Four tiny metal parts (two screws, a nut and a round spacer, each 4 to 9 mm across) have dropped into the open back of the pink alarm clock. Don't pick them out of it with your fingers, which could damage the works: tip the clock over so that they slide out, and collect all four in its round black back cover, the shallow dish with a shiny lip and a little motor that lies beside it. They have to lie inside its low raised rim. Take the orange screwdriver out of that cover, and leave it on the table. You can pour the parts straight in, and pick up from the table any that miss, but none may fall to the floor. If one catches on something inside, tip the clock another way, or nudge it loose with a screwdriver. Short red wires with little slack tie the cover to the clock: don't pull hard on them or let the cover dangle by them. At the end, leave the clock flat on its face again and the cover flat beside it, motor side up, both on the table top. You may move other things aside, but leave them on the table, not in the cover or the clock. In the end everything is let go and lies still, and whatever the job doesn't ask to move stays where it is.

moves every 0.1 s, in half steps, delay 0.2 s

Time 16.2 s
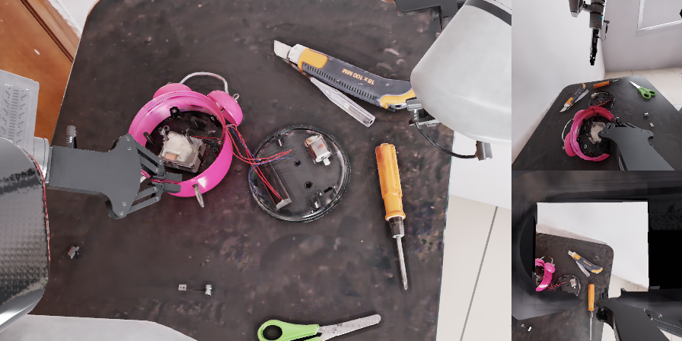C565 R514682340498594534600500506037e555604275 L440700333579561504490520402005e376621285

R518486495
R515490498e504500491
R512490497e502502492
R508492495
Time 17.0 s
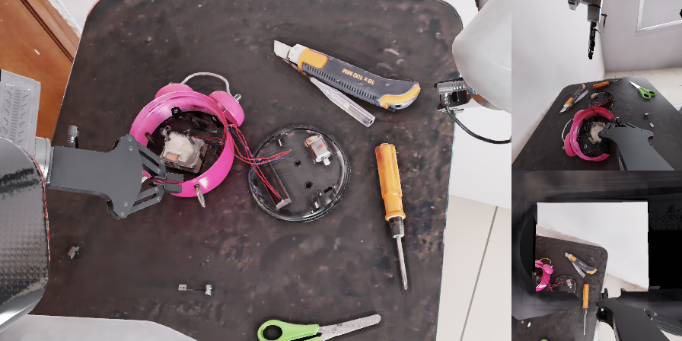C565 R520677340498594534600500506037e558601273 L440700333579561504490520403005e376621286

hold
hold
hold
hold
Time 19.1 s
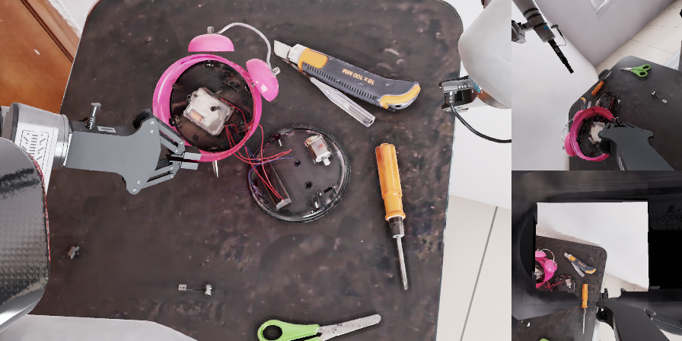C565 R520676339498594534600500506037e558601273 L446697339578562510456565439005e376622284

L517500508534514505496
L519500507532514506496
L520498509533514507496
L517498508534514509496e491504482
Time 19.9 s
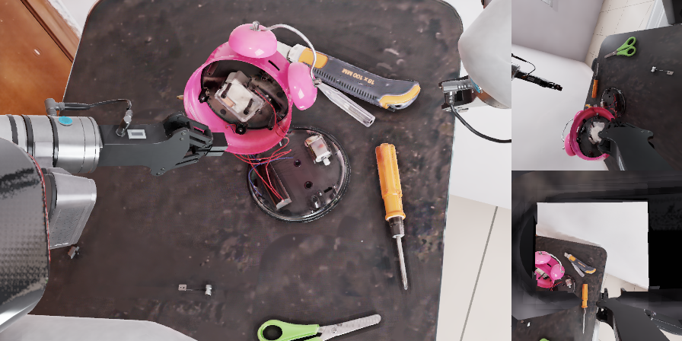C565 R520676339498594534600500506037e558601273 L454696343575562524439578488005e376625276

L519498507534512512496
L520498506532512513496e494500490
L518498510533512515496e488498493
L515498512536512515496
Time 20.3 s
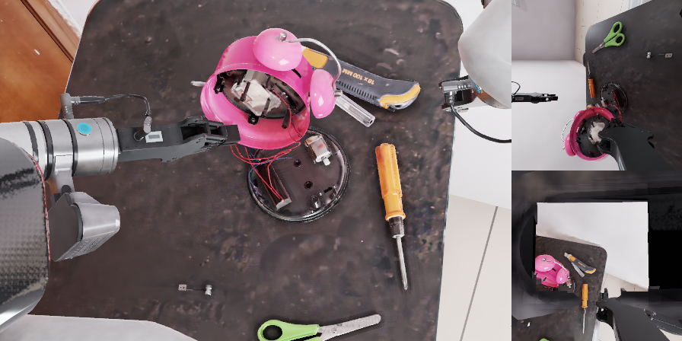C565 R520676339498594534600500506037e558601273 L458695344572561531433573513005e377626272

L513500509536512515496
L517502501534512512496
L514504503534510512496e495500489
L513506501533508510496e491498494
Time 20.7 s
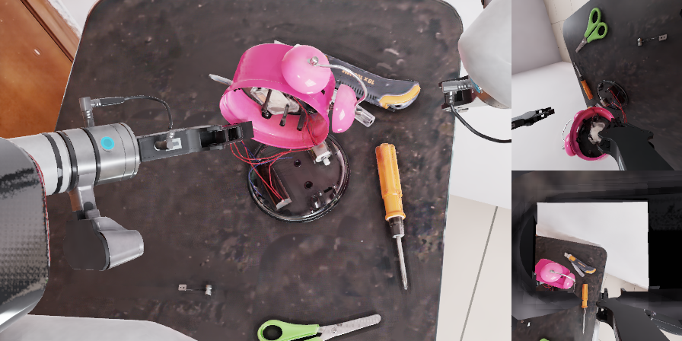C565 R520676339498594534600500506037e558601273 L461695346569560540428558537005e376627270

L504506502535510511496
L499506503534510509496
L496504500535508506496
L494502499533506503496
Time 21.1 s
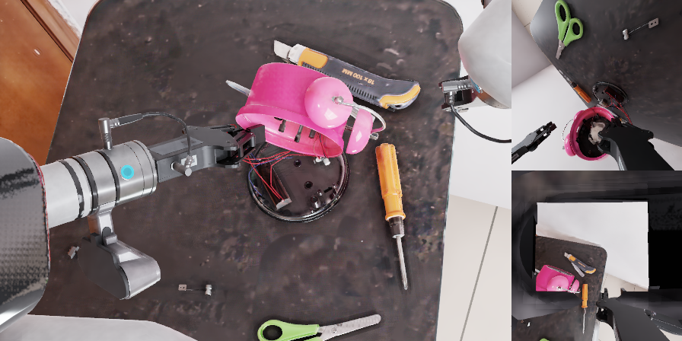C565 R520676339498594534600500506037e558601273 L463697345569554548429539558005e378627266

L497498492533504500496
L504492488532506498497
L507488488530504495497e539506475
L505486492533506496497
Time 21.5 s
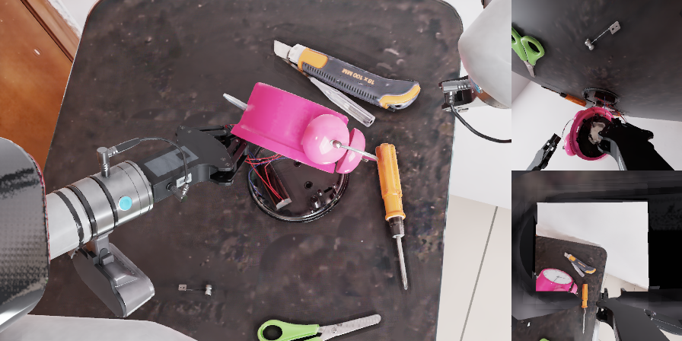C565 R520676339498594534600500506037e558601273 L461697345570544557431518571005e385630258

L498486497532504494497
L498480501535504495497
L502480503520502494497
L507486503506500494497
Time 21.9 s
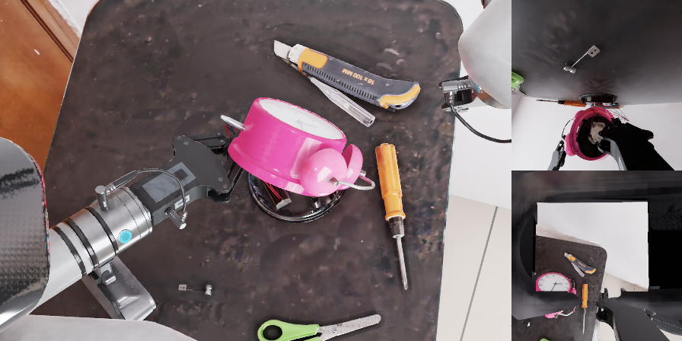C565 R520676339498594534600500506037e558601273 L460696344573528563435498576004e389630258

L507492500
L506496498
L506492498
L506494498
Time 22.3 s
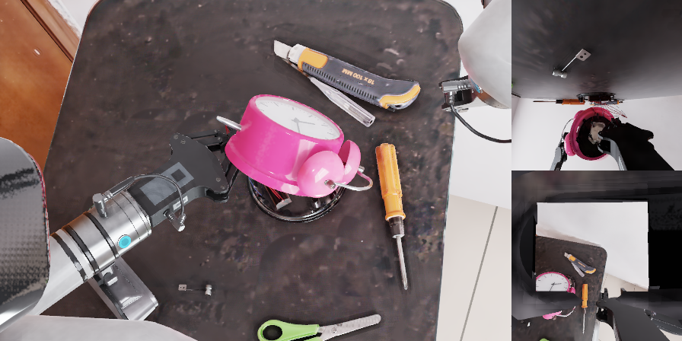C565 R520676339498594534600500506037e558601273 L460695344573525564435498576004e389630260

hold
hold
L501496502
hold
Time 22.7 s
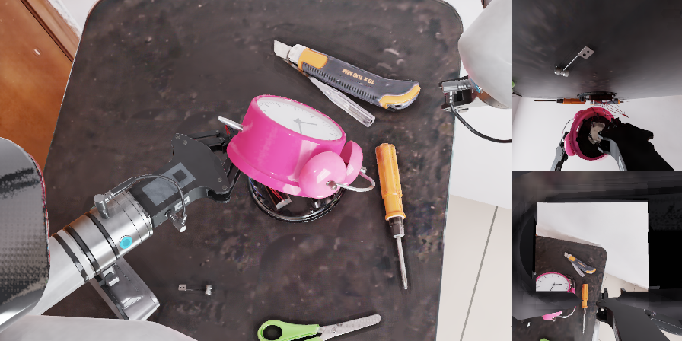C565 R520676339498594534600500506037e558601273 L461694344573525563435498576004e389630260

hold
hold
hold
hold
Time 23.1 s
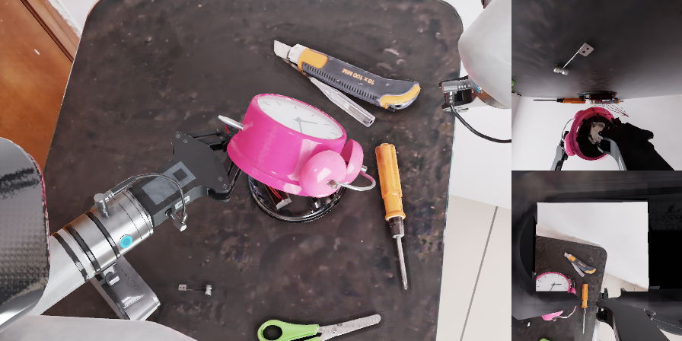C565 R520676339498594534600500506037e558601273 L461694344573525563435498576004e388630260

L503506501484498501497
L506512501467494500497
L500516500463494502497
L494520502464494504497
L496514505466492503497
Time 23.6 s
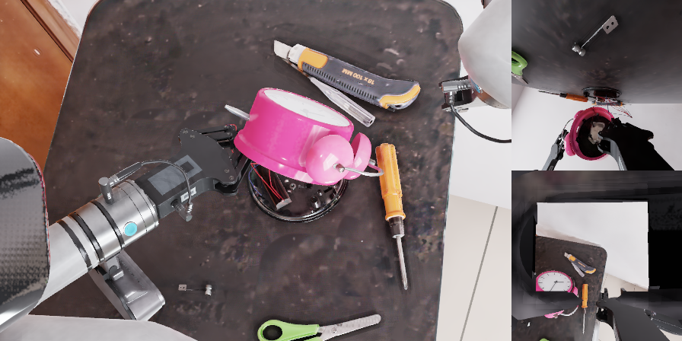C565 R520676339498594534600500506037e558601273 L463695344572535560433515573004e383629261

L498508508465492501497
L496504509466492498497
L491500513468492499497
L492498510467490497497
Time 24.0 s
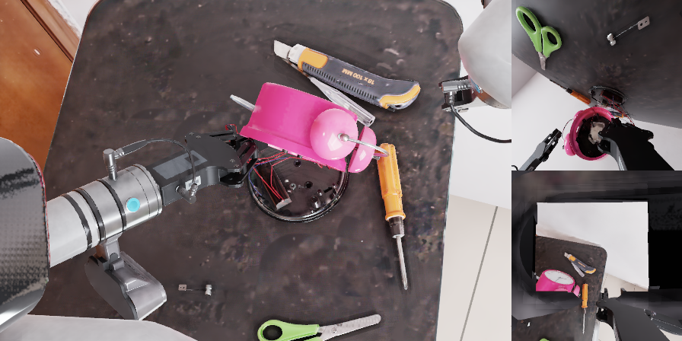C565 R520676339498594534600500506037e558601273 L464697345570549552429535561004e374625271

L490494511468490494497
L487494509469488492497
L482494509469488492497
L483494506469490492497
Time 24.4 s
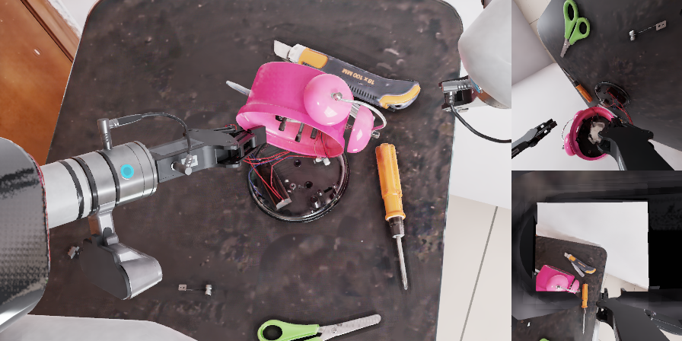C565 R520676339498594534600500506037e558601273 L463696345569557544428553544004e368617286

L481494507469490489497
L478498502468488487497
L474502500469486489497
L477502498469488489497
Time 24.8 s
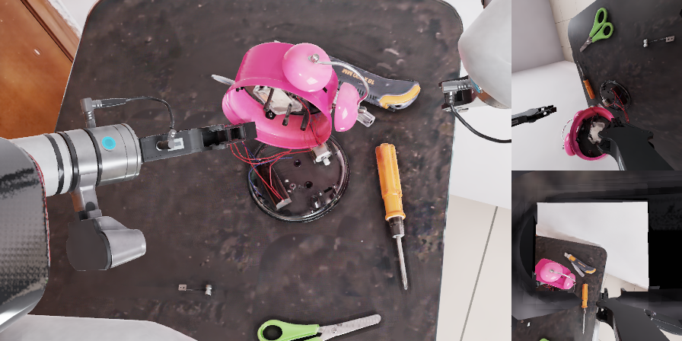C565 R520676339498594534600500506037e558601273 L460695345571560535431568523004e366609295

L477502498468488487497
L475502497469488489497
L475502495469488489497
L478504495467488490497
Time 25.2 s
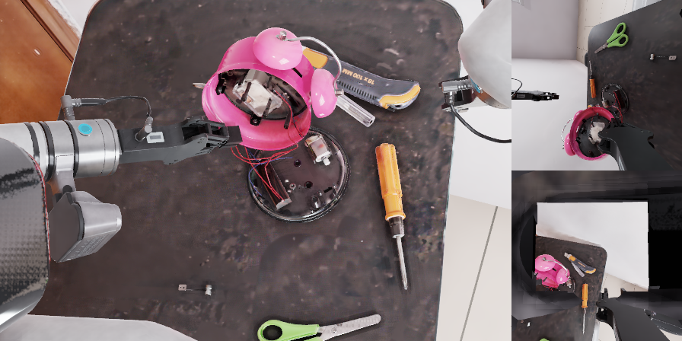C565 R520676339498594534600500506037e558601273 L456695343574561527437578498004e365604300

L478504495467486490497
L481502496469486492497e498504497
L479504492469488492497e496510490
L475510487471490495497
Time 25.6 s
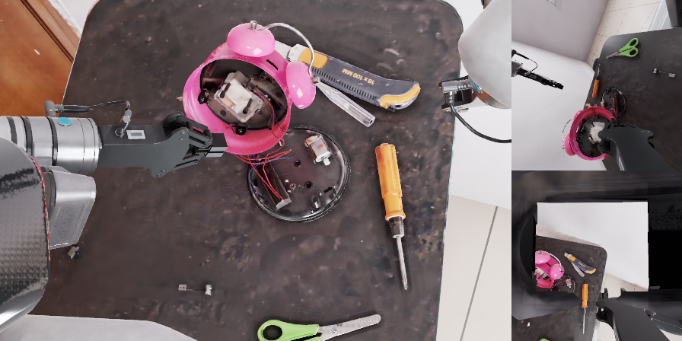C565 R520676339498594534600500506037e558601273 L453695342577561520446579471004e366602303

L478508488468486494497
L483502492466486495497
L482502495467484497497
L485500495468484499497e498504497
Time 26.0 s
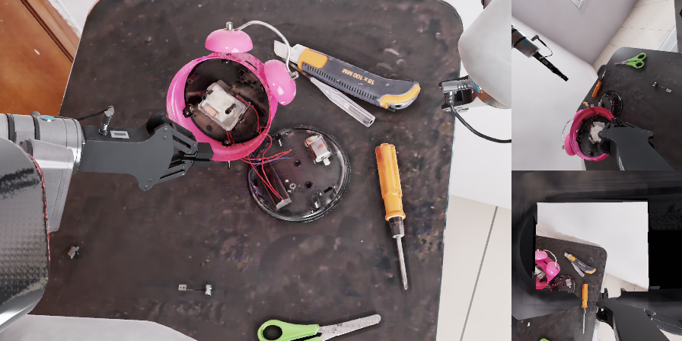C565 R520676339498594534600500506037e558601273 L448697339578561512453571447004e366602303

L481502496467484500497e497506492
L476506492468486502497
L482504490467486500497
L487500494468484499497
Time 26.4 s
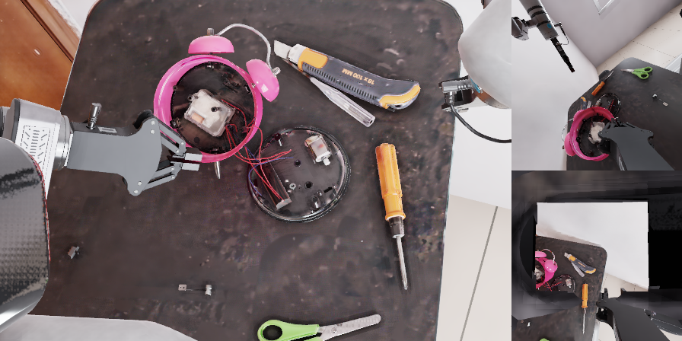C565 R520676339498594534600500506037e558601273 L445697337578563506462555426004e367602303

L487502494468484499497e506512494
L487504491468484499497e510520489
L485512488468484499497
L489510486475482497497
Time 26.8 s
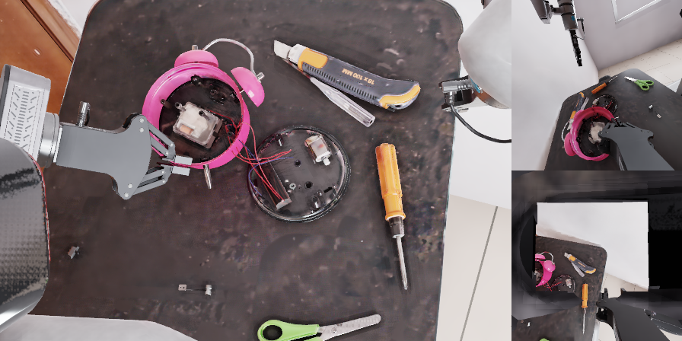C565 R520676339498594534600500506037e558601273 L443696336578562500472535410004e369603303

L492506491483480496497
L487506491486478497497
L484506501491484501497
L488510503498492501497e488512481
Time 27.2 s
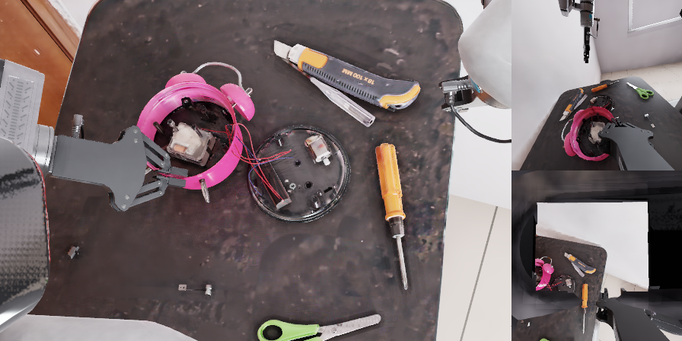C565 R520676339498594534600500506037e558601273 L441697333580560501486521403004e368606301

L492514505501494502497e496518479
L492518495
L496510498
L495504503
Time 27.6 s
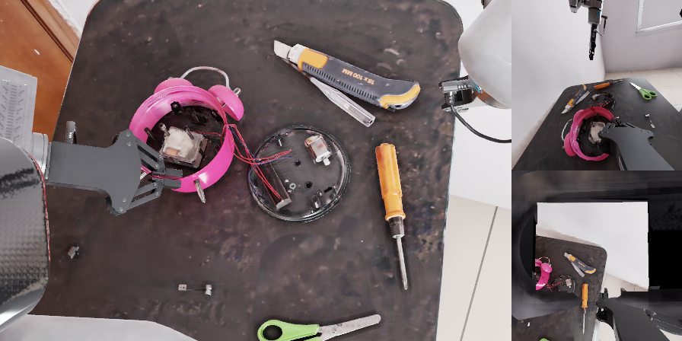C565 R520676339498594534600500506037e558601273 L440699333580560504489520403004e366607298

L495502503
L497502502
L497502502
hold
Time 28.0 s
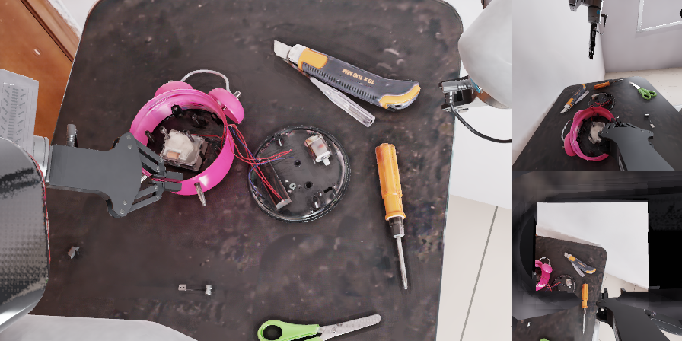C565 R520676339498594534600500506037e558601273 L440699333580560504490520403004e366608298

hold
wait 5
L500500500500500500521
L500500500500500500521
L500502500500500500516
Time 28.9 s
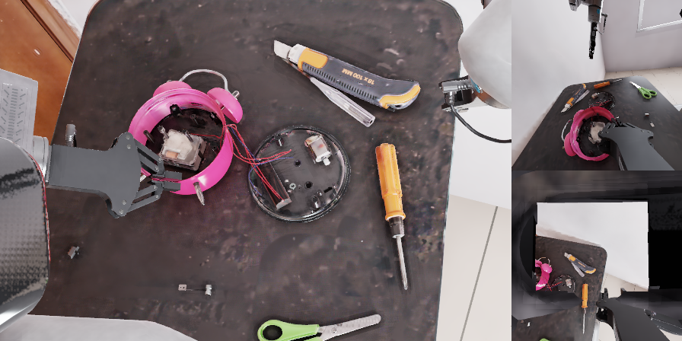C565 R520676339498594534600500506037e558601273 L440699333580560504490520403008e366608298

hold
hold
hold
hold
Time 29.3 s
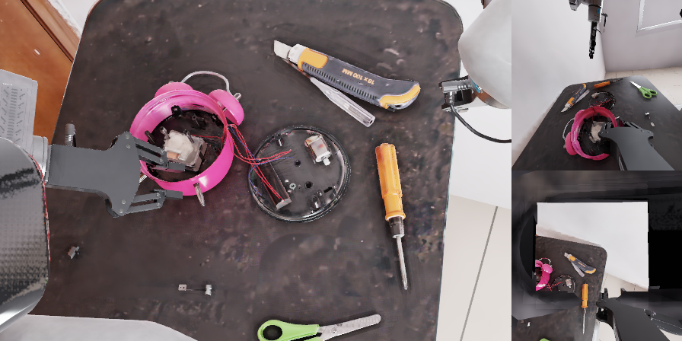C565 R520676339498594534600500506037e558601273 L440700333579561504490520403024e365607298

L502468492
L501438487498500501500
L496456483492498517500
L501486483486496530500
L517496482486500530500
